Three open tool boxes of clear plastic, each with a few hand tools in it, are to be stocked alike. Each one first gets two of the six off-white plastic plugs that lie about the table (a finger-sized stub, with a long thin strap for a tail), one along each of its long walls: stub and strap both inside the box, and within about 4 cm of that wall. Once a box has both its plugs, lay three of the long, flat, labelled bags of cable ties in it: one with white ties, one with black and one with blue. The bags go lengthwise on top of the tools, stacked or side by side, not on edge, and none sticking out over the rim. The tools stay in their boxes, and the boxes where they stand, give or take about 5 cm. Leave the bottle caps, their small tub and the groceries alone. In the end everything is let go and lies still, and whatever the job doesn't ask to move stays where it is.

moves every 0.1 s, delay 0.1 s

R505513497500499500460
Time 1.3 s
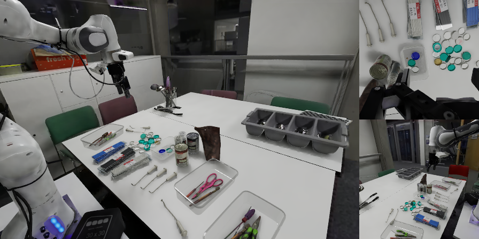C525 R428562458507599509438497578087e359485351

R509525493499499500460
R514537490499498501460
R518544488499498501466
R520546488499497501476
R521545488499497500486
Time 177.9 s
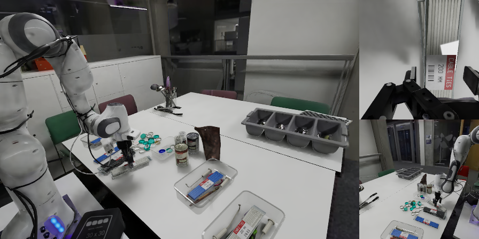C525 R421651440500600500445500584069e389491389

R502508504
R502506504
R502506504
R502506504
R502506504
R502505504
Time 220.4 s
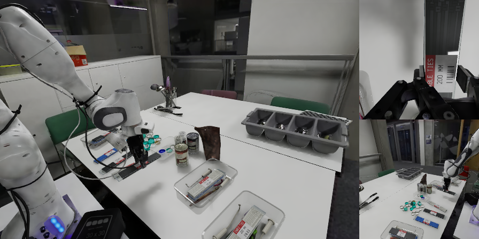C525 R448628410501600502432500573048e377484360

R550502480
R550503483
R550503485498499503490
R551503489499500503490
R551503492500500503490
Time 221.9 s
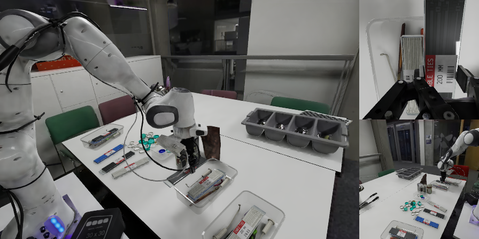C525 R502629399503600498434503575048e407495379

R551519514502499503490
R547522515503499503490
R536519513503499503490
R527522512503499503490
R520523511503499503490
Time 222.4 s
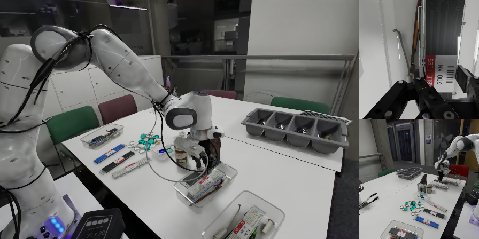C525 R517635401503600497434504575048e418504384

R515523511504499503490
R513521510504498503490
R511518509504498503490
R509511508504499502490
R507509508504499502490
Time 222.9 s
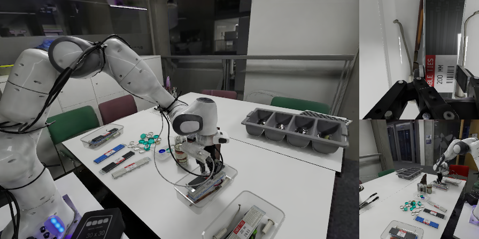C525 R521642402502600496434504575048e424510387

R505509508505499502490
R503508508505499502490
R503509507505499502490
R503509507504499501490
R504509507504499501490
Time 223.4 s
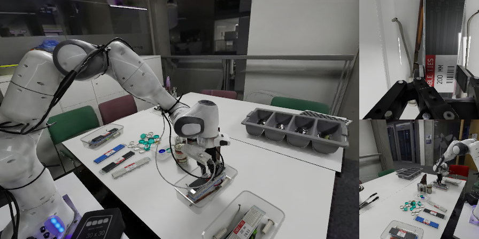C525 R522644402501600496434503575048e425512387

R504509508504499501490
R505507508504499500490
R505505508505499500490
R505504507505499500490
R505503507505499500490
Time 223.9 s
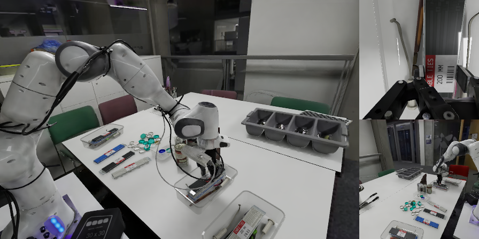C525 R521646402500600496434503575048e426513388

R505503507504499500490
R504502505503499500490
R503502504
R502501502
hold
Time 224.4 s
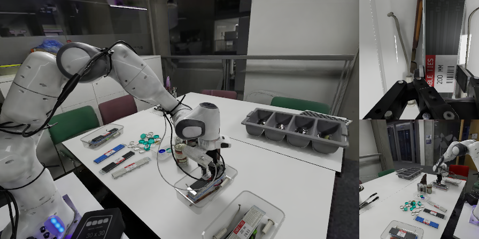C525 R522646403500600499434501575048e427513387

hold
hold
hold
R499500500500500500521
R499500500500500500521
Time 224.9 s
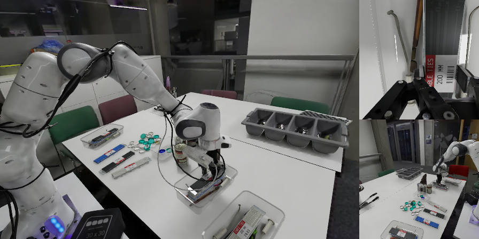C525 R523647404500600500433500575048e427513387

R499500500500500500521
R499500500500500500515
R497486500500500500505
R494472500
R481466501
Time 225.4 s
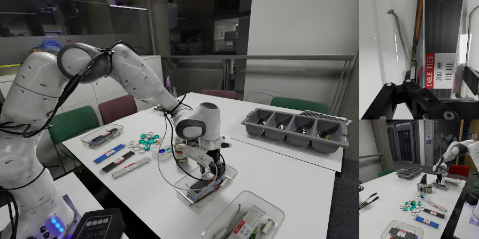C525 R523646404501600500433500575069e427513387

R465465501500499501500
R448472500499498502500
R438479499498498503500
R435485498497498502500
R436488498497498501500
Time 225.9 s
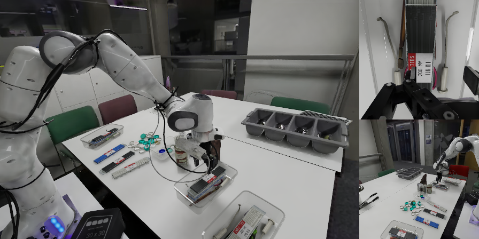C525 R514637407500600503432498573069e419505385

R437490498497499500500
R438491499497499499500
R438491500497499499500
R438492501
R439492502
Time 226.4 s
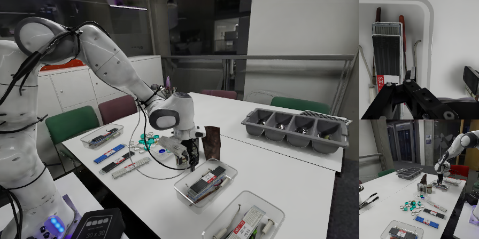C525 R496636410499600502430498571069e409497382

R440493503498499499500
R441494505
R441494506499498499500
R442495508
R442495509499499499500
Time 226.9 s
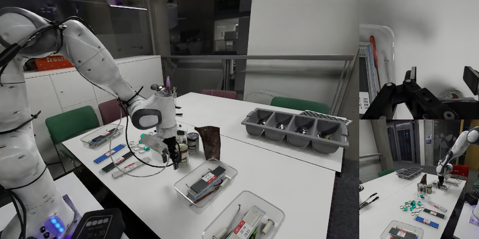C525 R477635415499600501428499569069e399491379

R443495510499499499500
R444495511499498499500
R444495512
R445495512499498499500
R446496513
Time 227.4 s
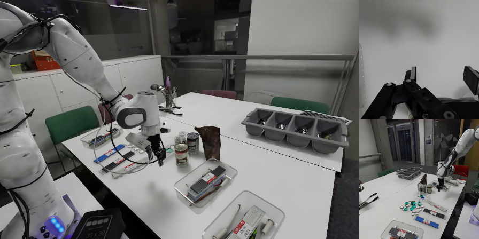C525 R460635421499600501426498567069e391488376

R447496513499499499500
R449496514499499499500
R450496515499498499500
R451497516
R451497516499498498500
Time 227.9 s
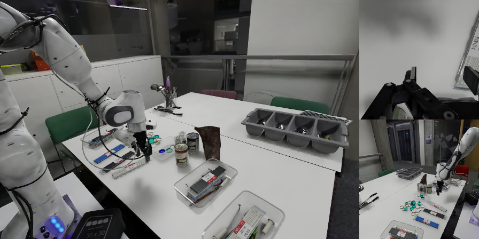C525 R443634430498600501424498565069e385486374

R452498517
R453499517
R454500518499499498500
R456501519
R457503519499499499500
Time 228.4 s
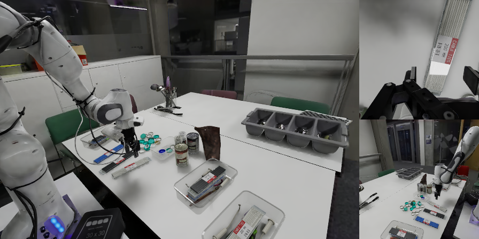C525 R426634440499600501422498563069e381486375

R458505520499499499500
R460508521498499499500
R461512523
R465518524498499499500
R471521522
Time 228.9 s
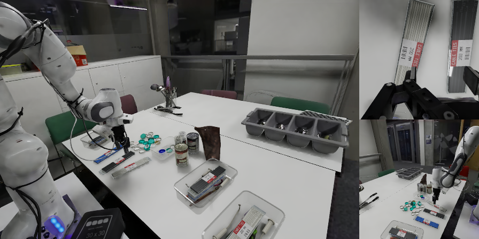C525 R411635450499600502420498561069e378486378

R478521518
R484522513
R488521509
R491520507
R492518505498500499500
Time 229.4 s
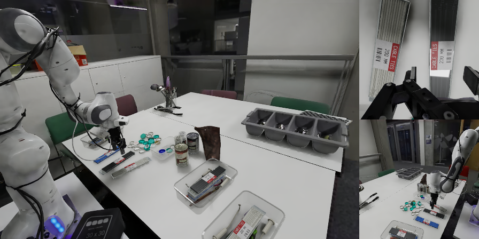C525 R404641457499600501420499560069e380488385

R493516504
R494512502
R495512501
R496512500
R496513499
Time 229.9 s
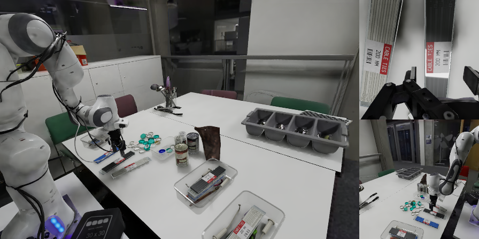C525 R402645458499600501420499559069e382491390

R496512499
R497509498
R498507498
R498504498
R498504497
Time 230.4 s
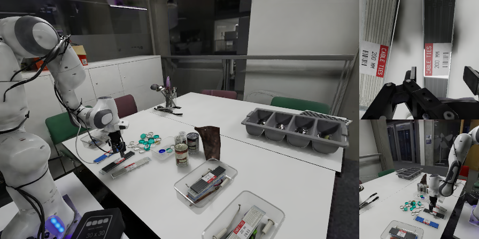C525 R402648459499600501420499559069e383492392

R498503497
R499503497
R500502497
R501501498
hold
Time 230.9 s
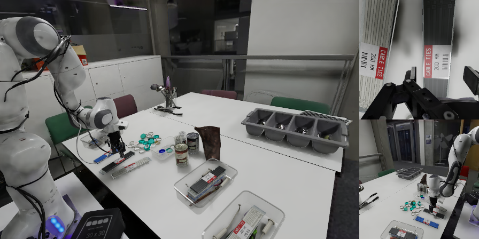C525 R401648459500600500420500560069e383492393

hold
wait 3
R499503499
R498505498500499500500
R498508498
R497510498
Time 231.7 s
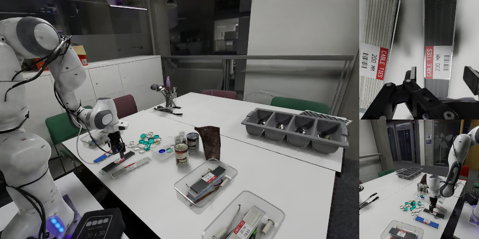C525 R401649458500600499420500559069e383492394

R497511498
R497512498
R498510498
R499510498
R500510499
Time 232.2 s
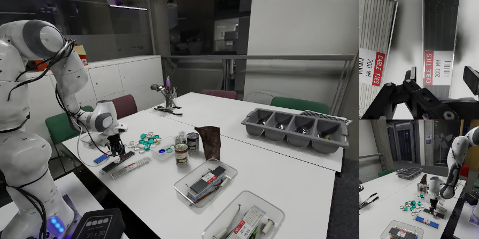C525 R400653458500600499419500559069e384494396

R500510500
R500511500
R500509501
R500507501
R500504502
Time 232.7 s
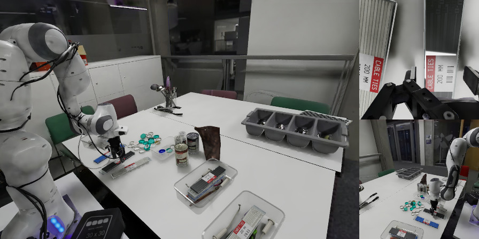C525 R400656457500600499419500559069e385495399

R501502503
R501501503
R501500503
R500501502
hold
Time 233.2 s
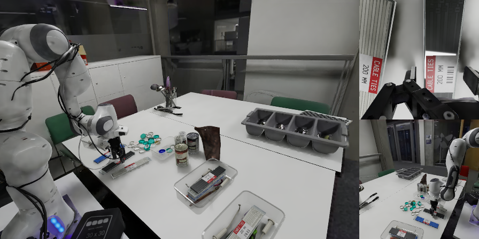C525 R400656457500600500419500559069e385496400

hold
hold
hold
R501499500500499500460
R500499500500499500460
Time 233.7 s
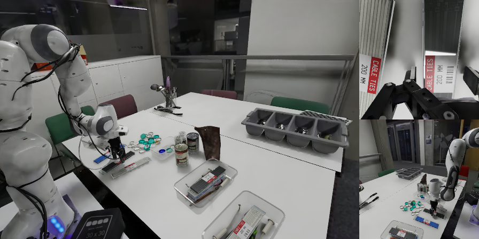C525 R400657458500600500419500559068e386496400

R500499500500500500460
R500499499500500500460
R500499499500500500460
R500499499500500500460
R501483499500500500460
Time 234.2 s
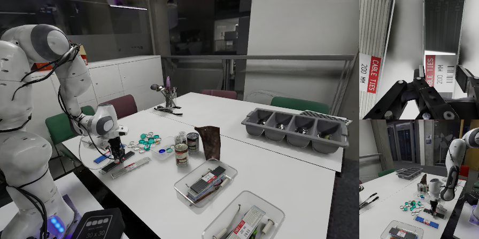C525 R400657458500600500419500559048e385496400

R501467499
R507451494
R511439488
R518440480500501501490
R521446472
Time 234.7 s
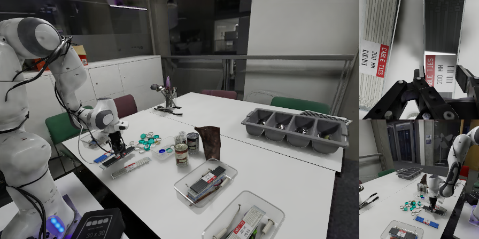C525 R403647459501600500420501559048e383492392

R525457465
R527466462500501501490
R530474461
R531478461500501502490
R531483462
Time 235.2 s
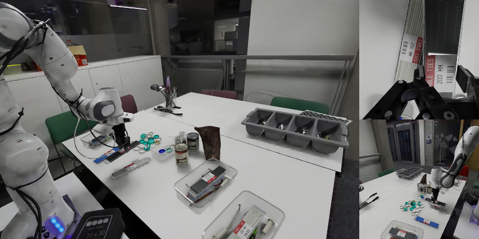C525 R415634450502600500421501561048e379486377

R531485463500501502490
R531488464
R531490464500501502490
R532492465
R532493465500501502490
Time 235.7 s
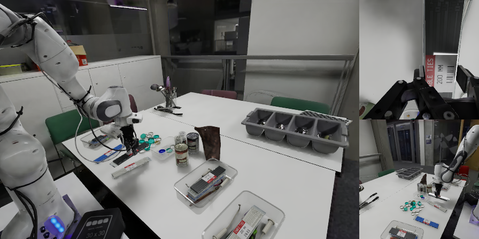C525 R430631438502600500422501563048e379485371

R532494465
R533494465
R533494466500500502490
R534494467
R536494469500500502490
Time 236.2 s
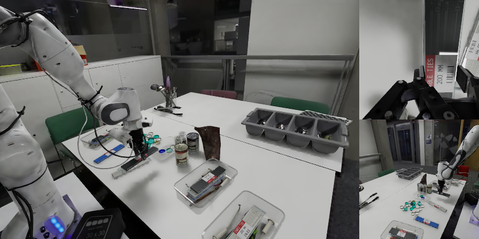C525 R444631426501600500424501565048e382485369

R537495470
R538497471499500502490
R538499471
R538500471499500502490
R539500471
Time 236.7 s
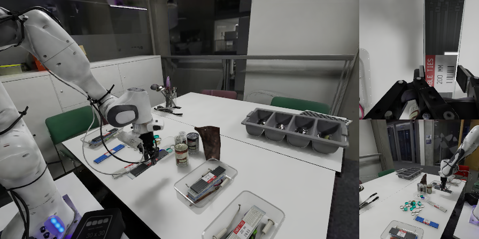C525 R458629414502600501425501566048e385485368

R539500471499500502490
R539500472500501503490
R539500473
R538501474501501503490
R538501474
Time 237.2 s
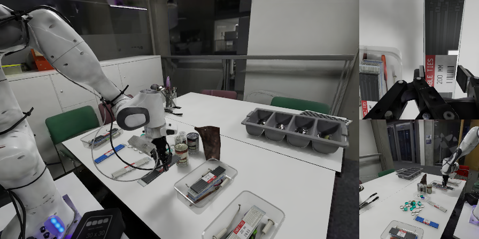C525 R473629402502600499427502568048e391487369

R538501475
R539501475501501503490
R539501475501501503490
R540501475501501503490
R540501476502501503490
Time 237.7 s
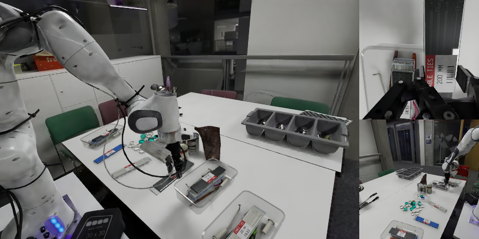C525 R487629391502600498428503569048e398489371

R540501476502501503490
R540501476502501503490
R541502476502501502490
R541502477503500502490
R541502477503500502490
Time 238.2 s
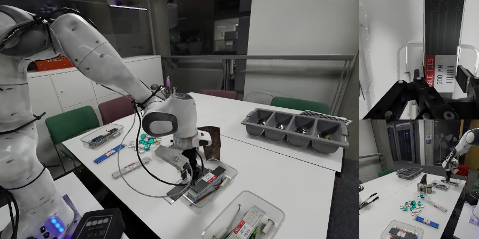C525 R501629380502600497430503571048e407493373

R541502477503500503490
R542501477503501503490
R543501478503501502490
R543502478503501502490
R543504478503500502490
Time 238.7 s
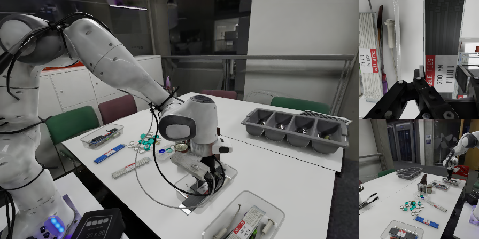C525 R516629368502600497431504573048e416499373

R543505479504500502490
R544506479504500502490
R544507479504500502490
R545509480505500502490
R544512481505500502490
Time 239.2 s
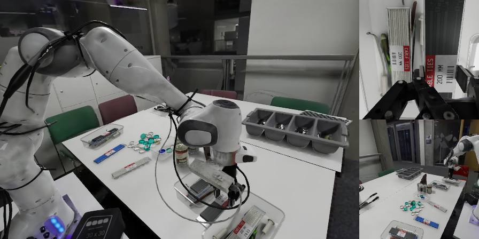C525 R530630357501600496433504574048e426507371

R544515482505500501490
R533513491505500501490
R528518496505499501490
R523521500506499501490
R521521501506499501490
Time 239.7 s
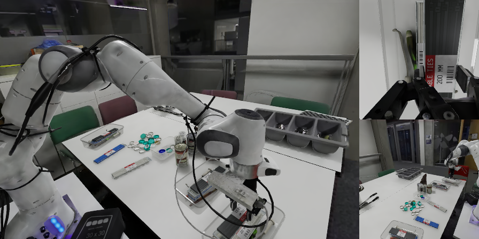C525 R541635348501600495434504575048e435516369

R516521503506499501490
R512519505506499501490
R509515508506499500490
R507509509506499500490
R507506509506499500490
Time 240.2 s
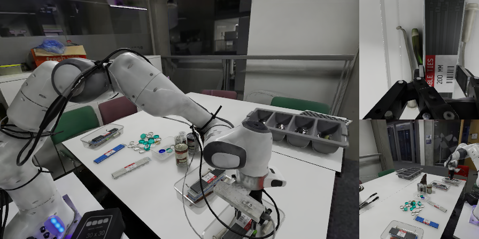C525 R544643346499600495433503575048e440523368

R507506508506499499490
R506505508506500499490
R506506507506500499490
R506506507505499499490
R507506507505499499490
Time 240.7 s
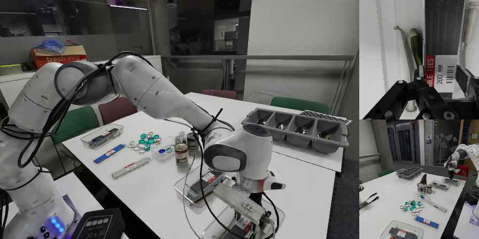C525 R544646346499600495434502575048e441524368

R507506508505499498490
R508504508505499498490
R508503507505499498490
R507501507506500498490
R507500507506500498490
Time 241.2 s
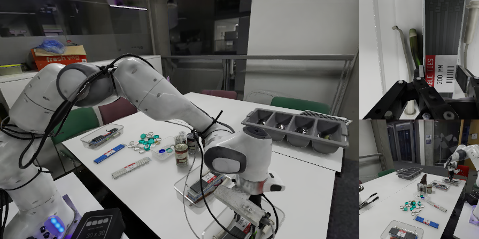C525 R544647347498600495433502575048e442525368

R507500507505500498490
R507500507505499498490
R506500505504499499490
R504500503503499499490
R502501502
R501501501
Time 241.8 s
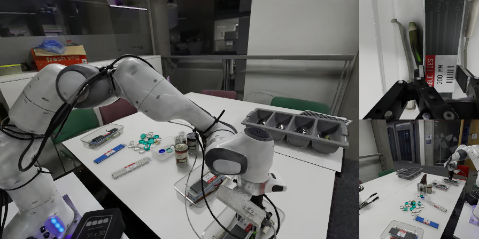C525 R546647348500600500433500574048e442526367

hold
hold
R499500500500500500521
R499499500500500500521
R499499500500500500521
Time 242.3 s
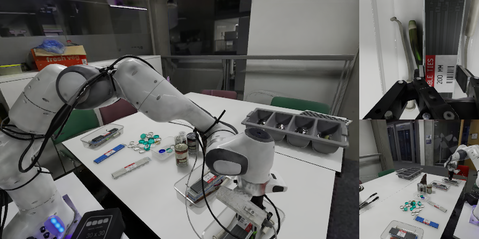C525 R546647348500600500433500574052e442526366

R499499500500500500515
R497485501500500500505
R495471502
R484466510
R471465518
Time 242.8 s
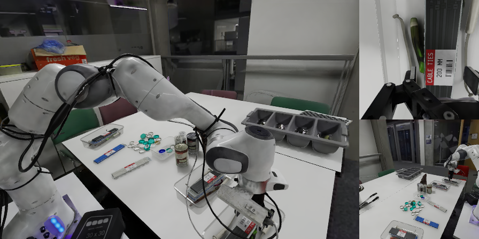C525 R547645349502600501433501574070e441525367

R456473525499501503500
R447480529499501503500
R443486528498502503500
R442489526497502502500
R441491524497502502500
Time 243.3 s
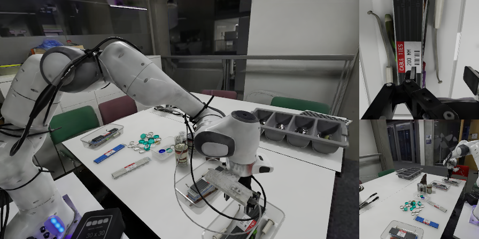C525 R538637359501600503432498573070e434515370

R442491523496502501500
R442492523496502501500
R443492523497502501500
R443493523497502501500
R444493522497502500500
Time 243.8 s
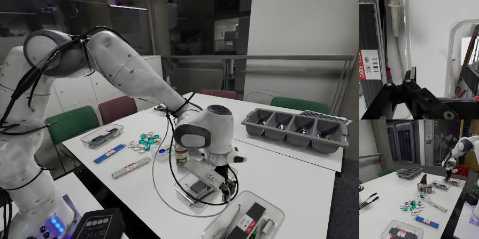C525 R523636371500600503433498574070e425505373

R444494522497502500500
R444494523497502500500
R444494524497502500500
R445494524498502500500
R445494524
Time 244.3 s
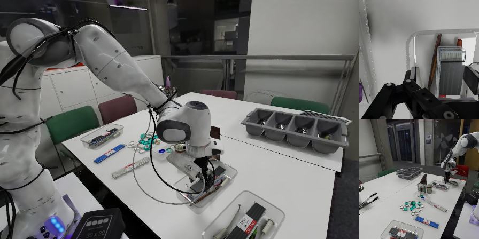C525 R508636382500600502434498575070e415499375

R446494523
R446495523
R446495524
R447495525
R447495525
